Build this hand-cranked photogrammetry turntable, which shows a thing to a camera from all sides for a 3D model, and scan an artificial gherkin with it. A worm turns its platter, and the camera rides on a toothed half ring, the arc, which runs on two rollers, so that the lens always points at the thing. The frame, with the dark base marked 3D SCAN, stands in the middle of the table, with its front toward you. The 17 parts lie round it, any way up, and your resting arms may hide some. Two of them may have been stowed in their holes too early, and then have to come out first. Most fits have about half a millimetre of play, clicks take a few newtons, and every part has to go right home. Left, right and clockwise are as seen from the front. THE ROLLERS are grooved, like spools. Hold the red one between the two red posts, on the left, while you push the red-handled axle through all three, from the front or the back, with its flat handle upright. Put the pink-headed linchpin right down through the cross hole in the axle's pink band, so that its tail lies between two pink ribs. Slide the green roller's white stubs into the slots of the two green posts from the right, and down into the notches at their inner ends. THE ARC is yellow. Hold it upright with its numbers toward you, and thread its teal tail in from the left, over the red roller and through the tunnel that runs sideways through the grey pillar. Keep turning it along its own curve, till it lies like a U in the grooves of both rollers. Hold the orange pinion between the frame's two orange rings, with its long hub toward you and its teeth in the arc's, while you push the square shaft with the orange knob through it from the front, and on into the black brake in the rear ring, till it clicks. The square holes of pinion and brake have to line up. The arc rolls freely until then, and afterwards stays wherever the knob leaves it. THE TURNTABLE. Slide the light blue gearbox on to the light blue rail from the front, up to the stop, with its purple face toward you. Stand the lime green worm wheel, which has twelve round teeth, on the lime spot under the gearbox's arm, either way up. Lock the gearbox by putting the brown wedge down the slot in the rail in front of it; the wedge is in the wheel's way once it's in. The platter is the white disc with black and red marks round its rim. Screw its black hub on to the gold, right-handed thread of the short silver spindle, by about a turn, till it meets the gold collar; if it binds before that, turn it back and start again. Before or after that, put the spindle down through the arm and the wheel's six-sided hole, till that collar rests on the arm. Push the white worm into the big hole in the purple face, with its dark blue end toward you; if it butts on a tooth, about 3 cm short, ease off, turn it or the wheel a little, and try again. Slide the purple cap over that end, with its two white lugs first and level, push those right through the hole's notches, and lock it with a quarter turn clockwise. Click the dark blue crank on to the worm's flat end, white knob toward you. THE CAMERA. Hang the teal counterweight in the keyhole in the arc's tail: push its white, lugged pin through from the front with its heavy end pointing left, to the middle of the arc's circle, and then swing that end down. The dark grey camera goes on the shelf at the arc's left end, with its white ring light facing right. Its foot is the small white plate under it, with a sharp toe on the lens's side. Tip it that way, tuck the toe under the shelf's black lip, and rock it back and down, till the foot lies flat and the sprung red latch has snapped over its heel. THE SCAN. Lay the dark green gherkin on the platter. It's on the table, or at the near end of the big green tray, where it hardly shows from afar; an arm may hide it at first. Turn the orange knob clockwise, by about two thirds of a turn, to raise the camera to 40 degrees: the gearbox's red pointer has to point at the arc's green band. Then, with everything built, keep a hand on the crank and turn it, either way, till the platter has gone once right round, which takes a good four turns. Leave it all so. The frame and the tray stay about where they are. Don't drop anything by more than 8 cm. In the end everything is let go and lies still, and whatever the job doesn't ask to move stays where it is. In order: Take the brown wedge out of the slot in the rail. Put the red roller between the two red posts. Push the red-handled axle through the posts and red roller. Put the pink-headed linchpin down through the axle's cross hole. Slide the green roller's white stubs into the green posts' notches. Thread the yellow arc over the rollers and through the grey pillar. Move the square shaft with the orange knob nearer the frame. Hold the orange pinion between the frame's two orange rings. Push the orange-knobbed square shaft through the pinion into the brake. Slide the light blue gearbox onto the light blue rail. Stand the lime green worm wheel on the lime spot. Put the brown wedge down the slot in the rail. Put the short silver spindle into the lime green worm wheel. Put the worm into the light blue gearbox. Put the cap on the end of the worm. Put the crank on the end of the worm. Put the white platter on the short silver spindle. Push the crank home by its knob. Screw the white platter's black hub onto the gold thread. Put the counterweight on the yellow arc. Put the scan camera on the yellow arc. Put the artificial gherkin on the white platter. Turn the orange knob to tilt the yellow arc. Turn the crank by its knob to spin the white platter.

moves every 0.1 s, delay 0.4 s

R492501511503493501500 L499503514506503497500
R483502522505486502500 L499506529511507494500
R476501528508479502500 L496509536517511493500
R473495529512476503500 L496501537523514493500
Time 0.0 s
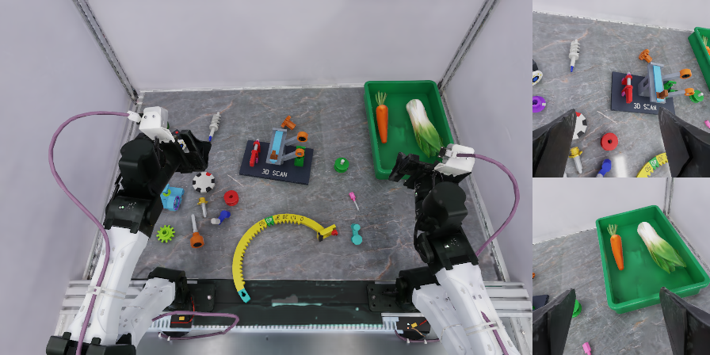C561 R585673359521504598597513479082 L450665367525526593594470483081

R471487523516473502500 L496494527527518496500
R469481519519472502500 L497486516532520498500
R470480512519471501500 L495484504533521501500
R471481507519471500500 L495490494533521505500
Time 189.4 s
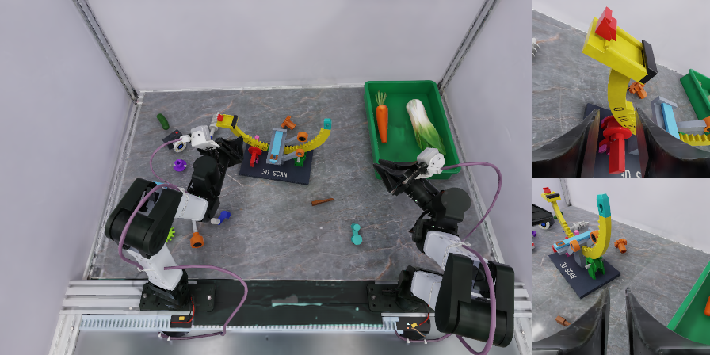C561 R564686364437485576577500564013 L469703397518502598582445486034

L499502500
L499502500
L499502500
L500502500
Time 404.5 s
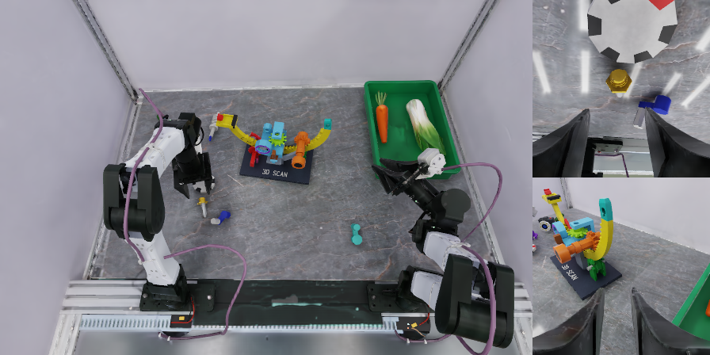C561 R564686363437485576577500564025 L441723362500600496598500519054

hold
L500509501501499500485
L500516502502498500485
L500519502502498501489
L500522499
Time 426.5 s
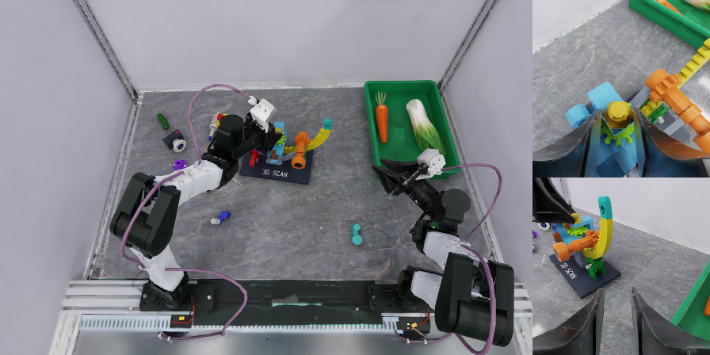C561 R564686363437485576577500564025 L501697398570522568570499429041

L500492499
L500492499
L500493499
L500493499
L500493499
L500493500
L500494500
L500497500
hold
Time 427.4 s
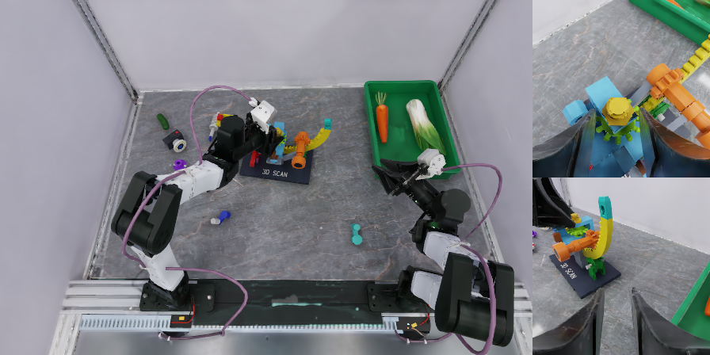C561 R564686363437485576577500564025 L501698398569523568570499429042

hold
hold
L494497494
L488496488
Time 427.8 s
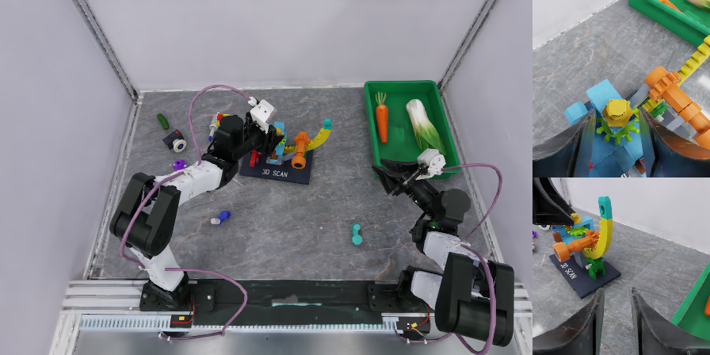C561 R564686363437485576577500564025 L501696397570522568570499428042

L482493484500500501505
L478489485500500501505
L469479501495499504500
L462473514490499507500
L454468521486497508500
L449464520485495507500
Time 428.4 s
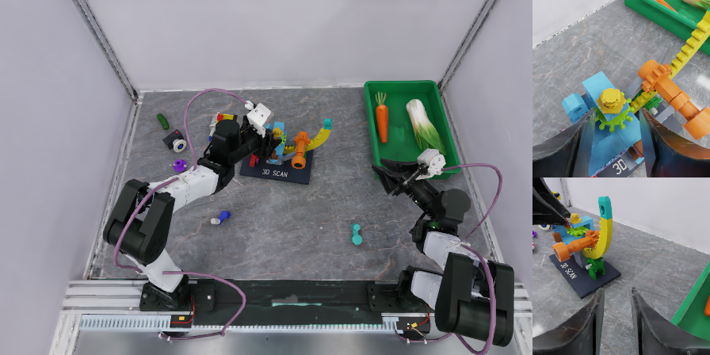C561 R564686363437485576577500564025 L498693393571519568569500428046

L451478510485494505500
L454491505484493504500
L458498503485493503500
L458500508488490501500
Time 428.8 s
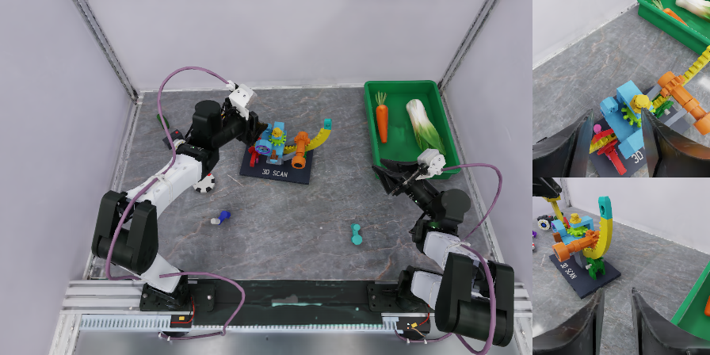C561 R564686363437485576577500564025 L486678400567523571573499431046

L456500513491488500500
L456503516492486499500
L457510520493485498500
L458516525495484497500
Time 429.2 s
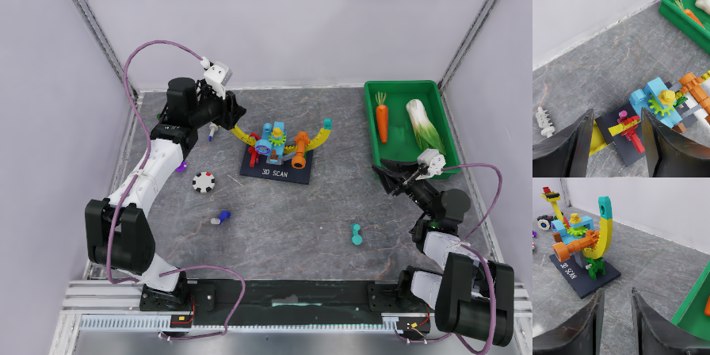C561 R564686363437485576577500564025 L472672403560531574578494438046

L458524529495483497500
L461534531497483498500
L464542531498483498500
L468548530498484499500
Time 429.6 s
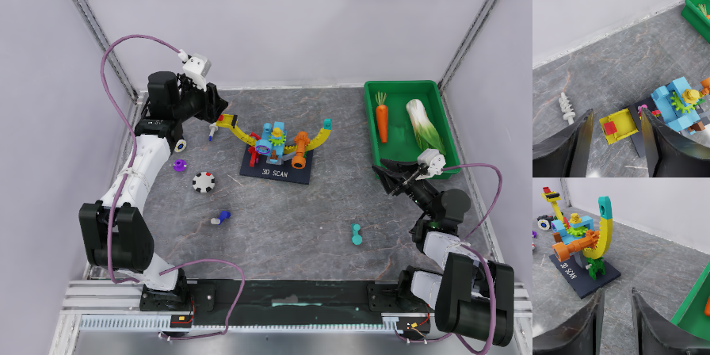C561 R564686363437485576577500564025 L460671407552532580585491448046

L471550528499485499500
L472549526501485499500
L474549523502486500500
L478550519503487500500
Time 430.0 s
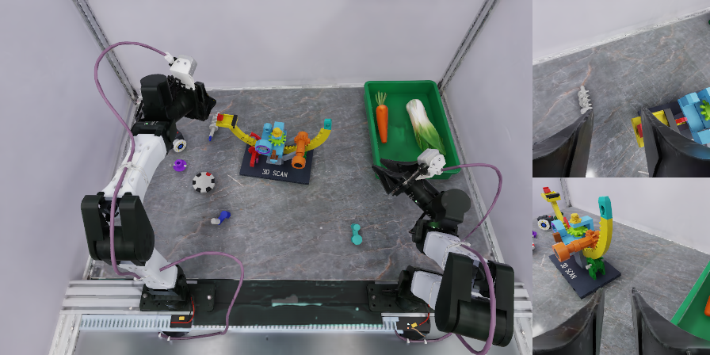C561 R564686363437485576577500564025 L451679414542532585591489460046

L481550515504489501500
L484550511504489501500
L486549507504490501500
L488547504504491501500
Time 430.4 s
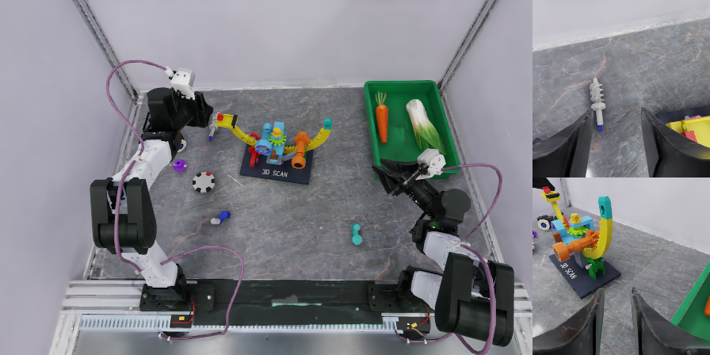C561 R564686363437485576577500564025 L447693418533531589594488469046

L490544501504492501500
L493533502504494501500
L494527500504494501500
L495522499504495501500
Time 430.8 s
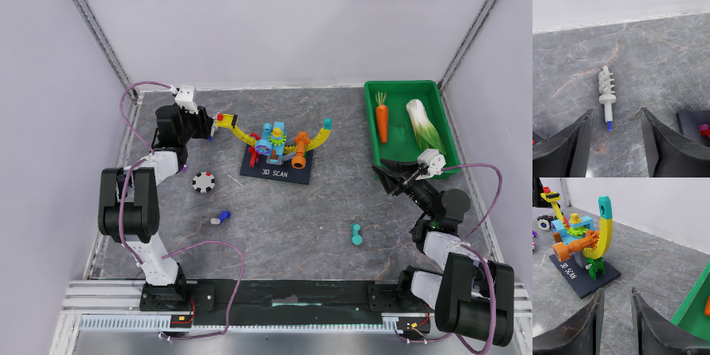C561 R564686363437485576577500564025 L444709418527530591596490475046

L496523497502495501500
L497525497500496501500
L498523497500496501500
L499522497500497501500
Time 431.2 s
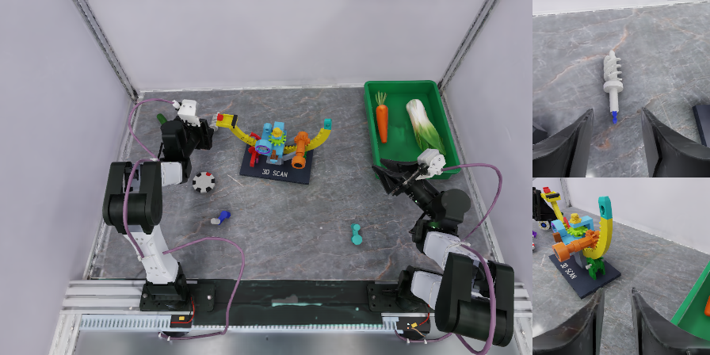C561 R564686363437485576577500564025 L442716417524527593597492477046

L499521497499497501500
L498521498499497501500
L498521498498497501500
L498522497498497501500
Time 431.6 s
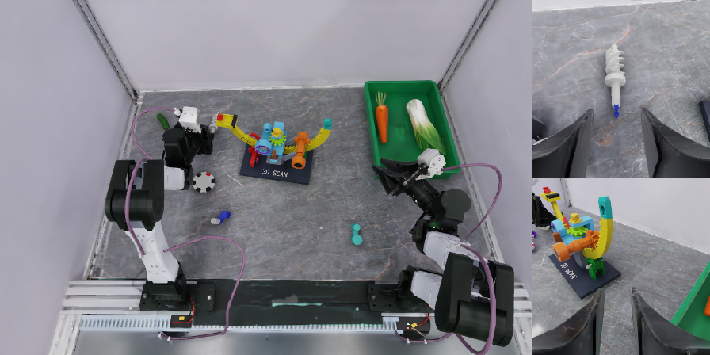C561 R564686363437485576577500564025 L442720415522525594597493479046

L498520497497497501500
L498517498497497501500
L498515500497497501500
L498514500497497501500
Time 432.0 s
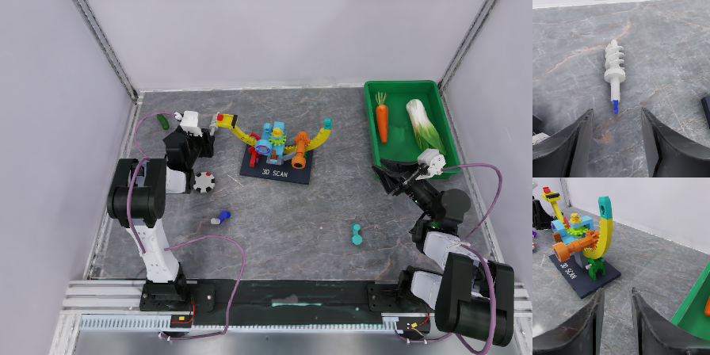C561 R564686363437485576577500564025 L443722414522524595598493479046

L498515500497498501500
L498515500497498501500
L498514500497498501500
L499509500
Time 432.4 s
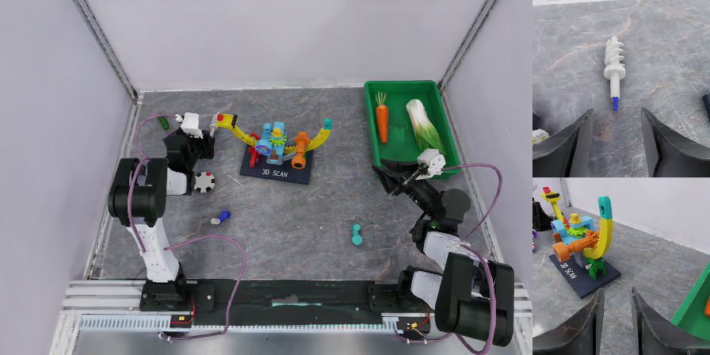C561 R564686363437485576577500564025 L443723414522524595598493479046

L499503500
hold
hold
hold
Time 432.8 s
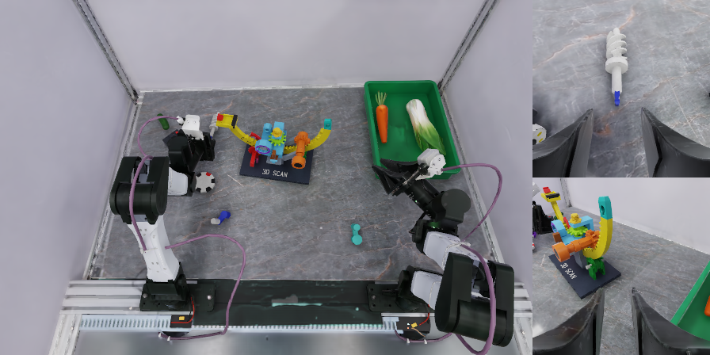C561 R564686363437485576577500564025 L442727414520527594598493481046

L501503507500500500485
L502508514500500500485
L504510520500500500489
L504507522
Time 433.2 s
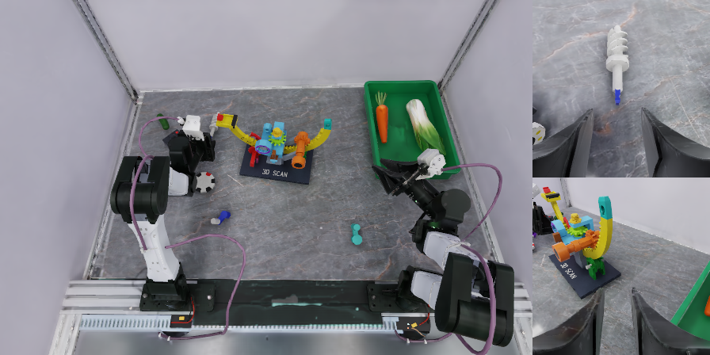C561 R564686363437485576577500564025 L442727414519527594598494482046

L504500517
L503498514
L503498513
L503499514
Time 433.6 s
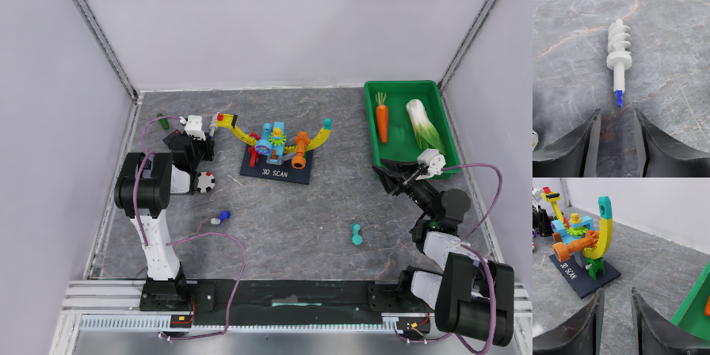C561 R564686363437485576577500564025 L443732417519529594598494482032

L503499513
L503499513
L503499512
L503500511
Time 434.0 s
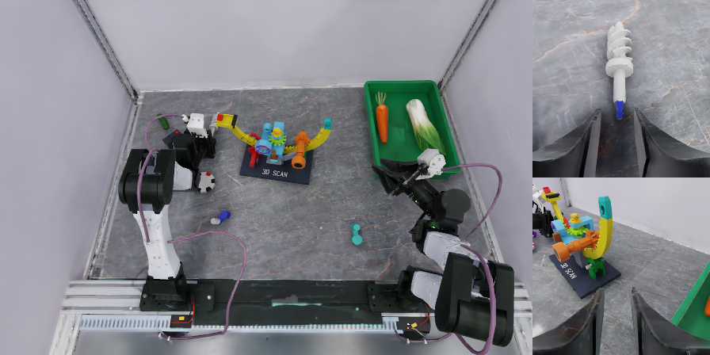C561 R564686363437485576577500564025 L443733420519529594598494482032

L503500508
L502500505
L501500504
L501500503
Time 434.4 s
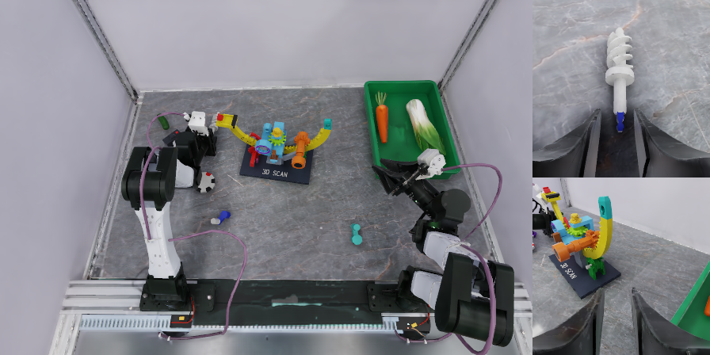C561 R564686363437485576577500564025 L444734423519527594598494482032

L501500503
L502500503
L501500503
L501500502
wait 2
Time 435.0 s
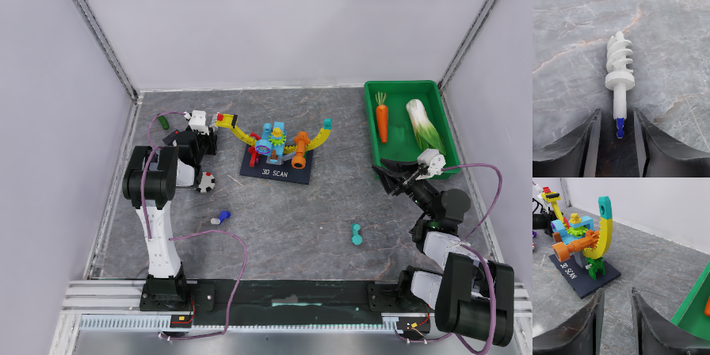C561 R564686363437485576577500564025 L444734424519527595598494482032

hold
hold
hold
hold
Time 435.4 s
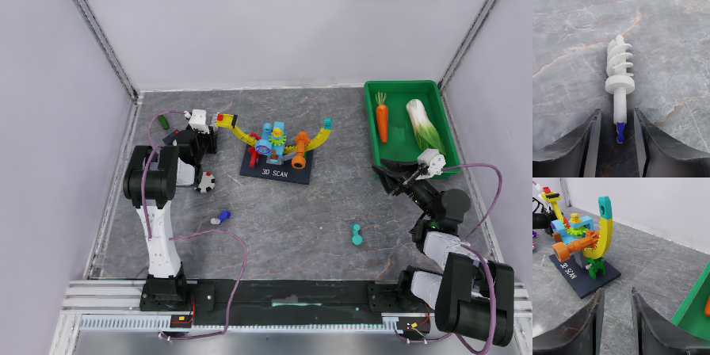C561 R564686363437485576577500564025 L444733424519526595598494482032

L500500499499500500468
L500500499499500500468
L501500499500500500481
L500500499500500500489
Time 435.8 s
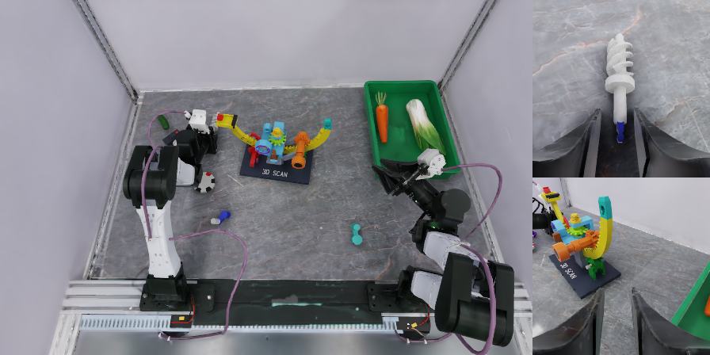C561 R564686363437485576577500564025 L444734424519527594598494482032

L500500499500500500489
L500500499500500500489
hold
hold
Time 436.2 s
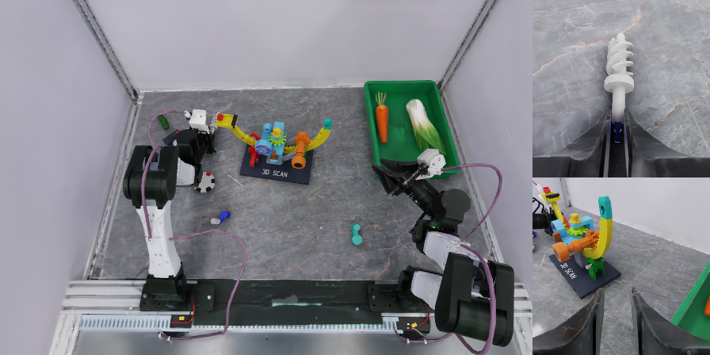C561 R564686363437485576577500564025 L444734424519527594598494482012

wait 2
L500488499
L501476499
L503462483499496499490
L505449469500493497490
L505448460501491496490
L502454460502490495490
L497467461501489495490
L493480458499488495490
L493483457499488495490
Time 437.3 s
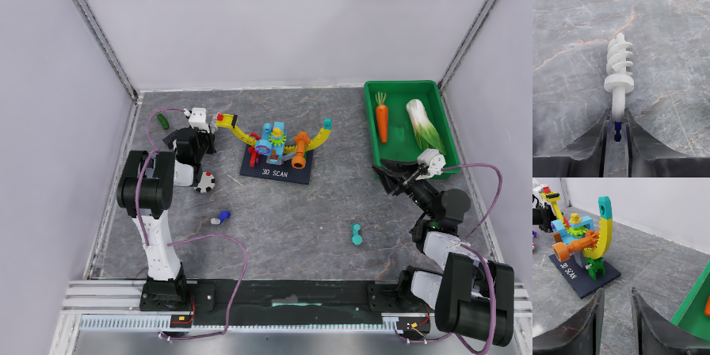C561 R564686363437485576577500564025 L447723416517529594599492485012

L492481457500488495490
L493484472501490497490
L490487471501490497490
L489493467501490497490
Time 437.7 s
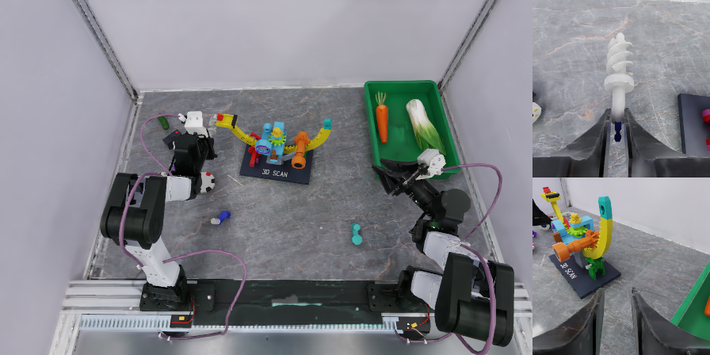C561 R564686363437485576577500564025 L447715403510529595599488493012

L488497455500489496490
L490494468501491497490
L489494470502491496490
L486500468502490496490
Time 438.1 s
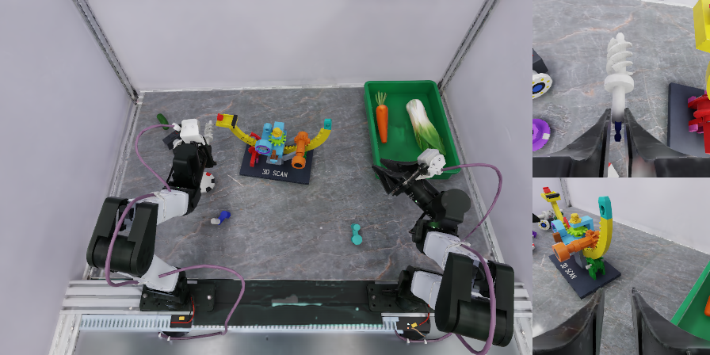C561 R564686363437485576577500564025 L446711393503529596599485501012

L484508457500489496490
L488504469501491497490
L493500472502491496490
L497502470502491496490
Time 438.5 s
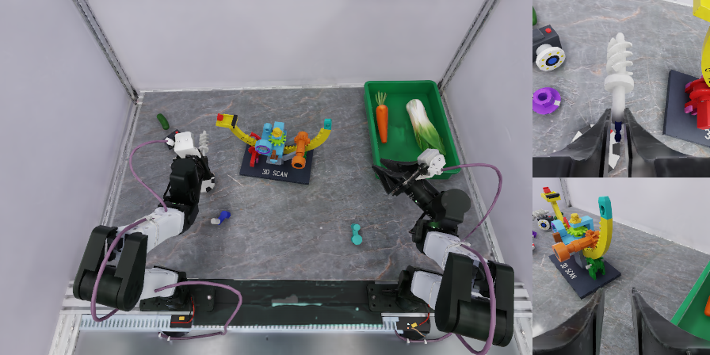C561 R564686363437485576577500564025 L444710382497528596598481508012

L512500474501495496490
L523492484501498497490
L530487495500501498490
L519490500
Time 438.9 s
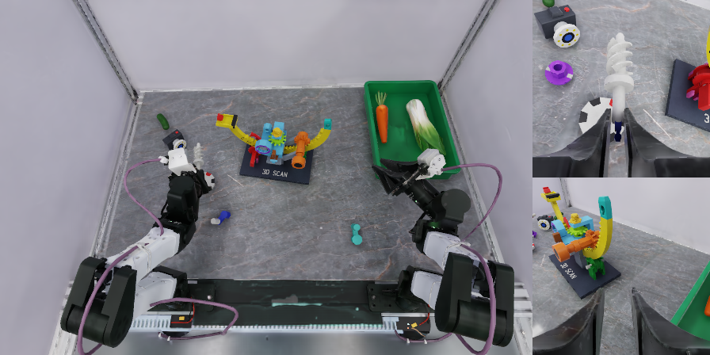C561 R564686363437485576577500564025 L443710372493527596597477513012

L521486502501500498490
L526487500501502499490
L536486498500505499490
L528487499501504499490
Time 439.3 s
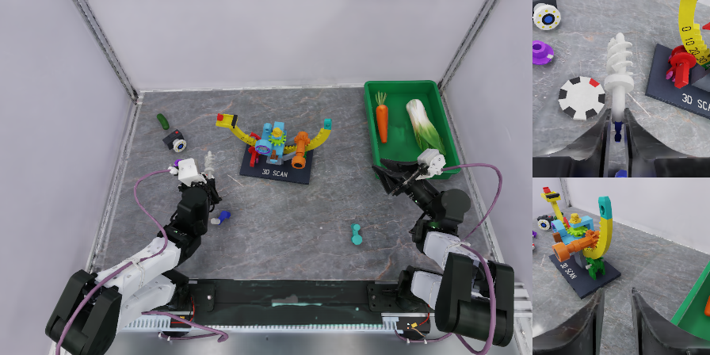C561 R564686363437485576577500564025 L454708366499527596596475508012

L525489499501504499490
L527493497501504500490
L536493494500507500490
L530491496501506500490
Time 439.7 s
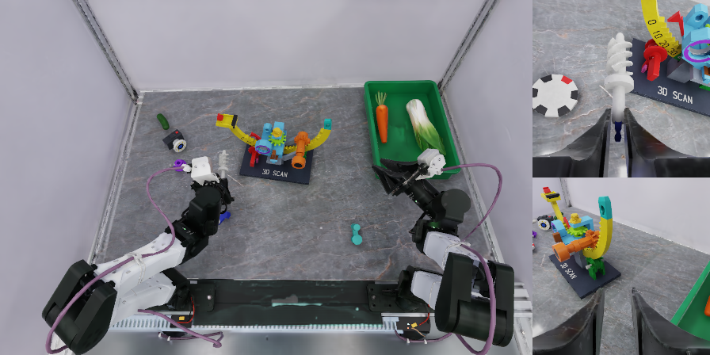C561 R564686363437485576577500564025 L465705365507527596597474500012

L524494498502504499490
L519498499502502499490
L521500498502502500490
L522495499503503498490
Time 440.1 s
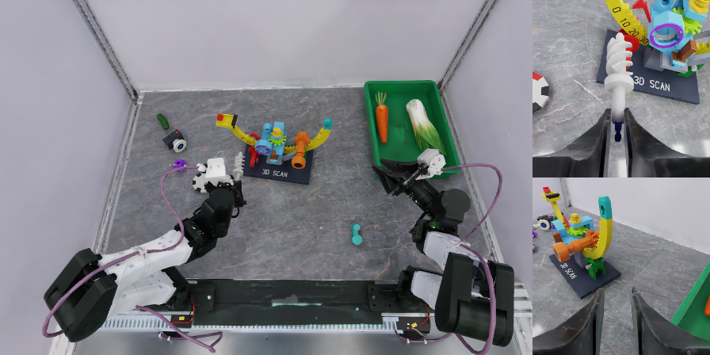C561 R564686363437485576577500564025 L475705362516528595596475491012

L518490502504501496490
L515487505505500495490
L512487506505499495490
L508487509505499496490
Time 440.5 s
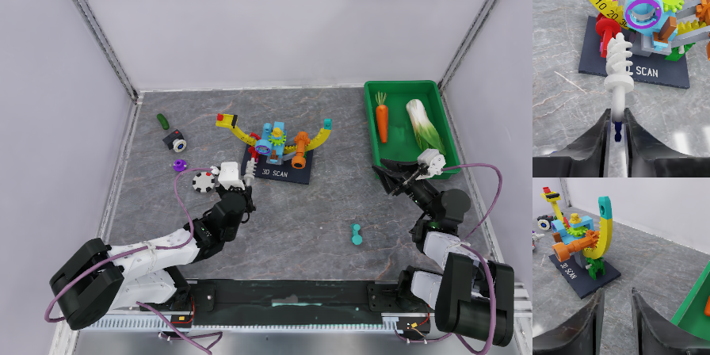C561 R564686363437485576577500564025 L480709359520532593597478487012

L504486513505498496490
L503485514504497496490
L504486514504498496490
L504486516504498496490
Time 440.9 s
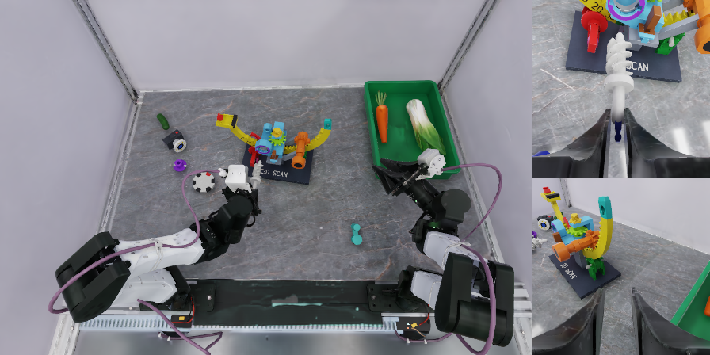C561 R564686363437485576577500564025 L483710358522531592596478484012

L502489514504498497490
L502489512504499497490
L503488510504499497490
L502487509504499497490
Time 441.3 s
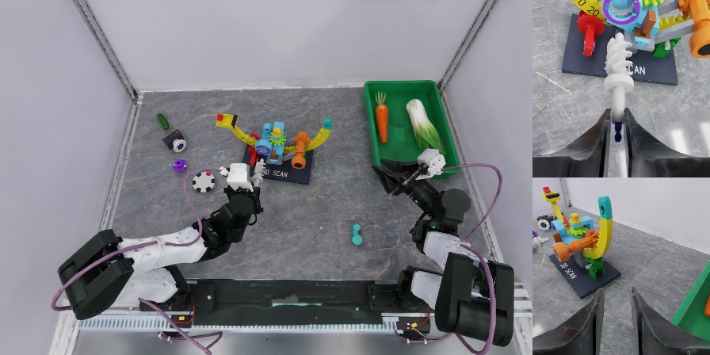C561 R564686363437485576577500564025 L484709360522530593596477485012

L502488509503499498490
L502489509503499498490
L502490508503500498490
L501494504
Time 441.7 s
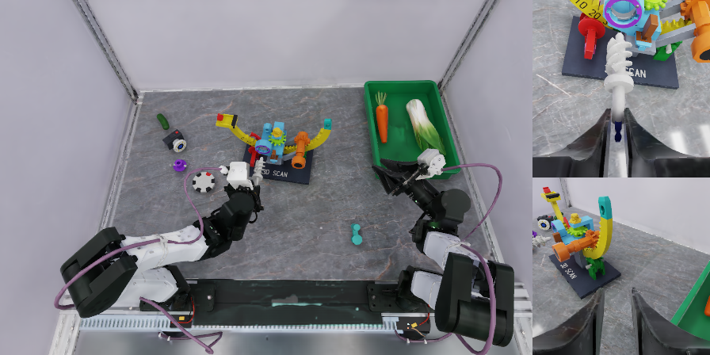C561 R564686363437485576577500564025 L484709360522530593596476485012

L500498502
hold
hold
hold
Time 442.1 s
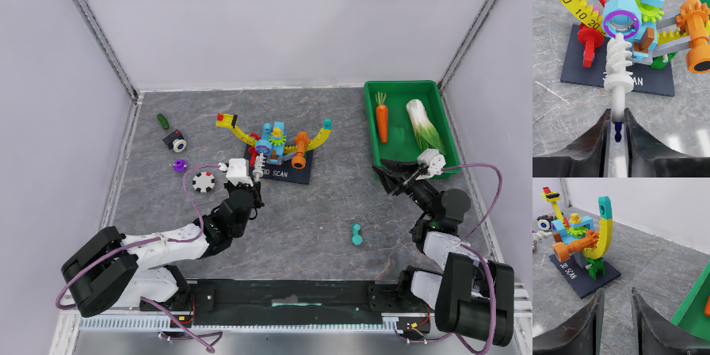C561 R564686363437485576577500564025 L485706363521527594596474486012

hold
L500501500
L500501502
L500501503
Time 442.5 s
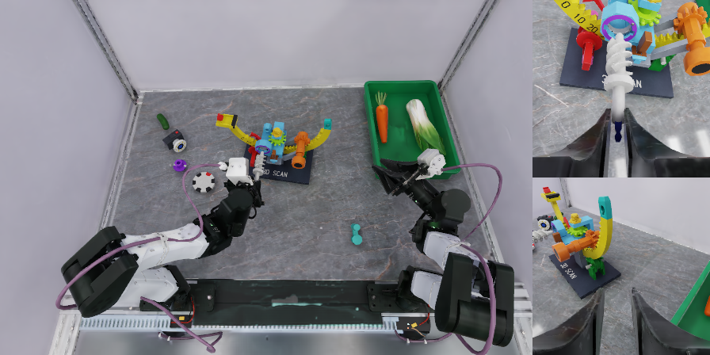C561 R564686363437485576577500564025 L485706363522526594595475485012

L500501504
L501499504
L502497504
L503496505
L503496505
L502498505
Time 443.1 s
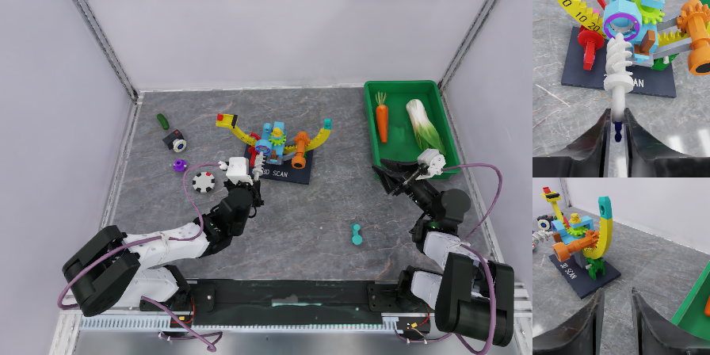C561 R564686363437485576577500564025 L485707364522527594596475485011

L502498504
L502498505
L503497505
L502497505
